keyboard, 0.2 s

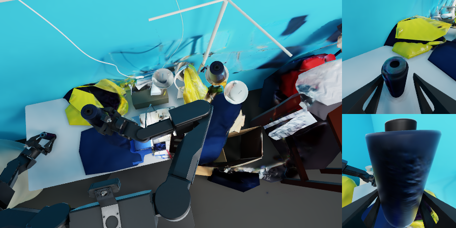R -322 850 208, -92 9 38, 38 0 93, 71. L -689 1136 161, 43 31 85, 89 3 -46, 64. Camera 1192, 1 97 25, 100 -1 0

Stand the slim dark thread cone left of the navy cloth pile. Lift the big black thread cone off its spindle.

R> x41 L> a2 r11 s2 z36
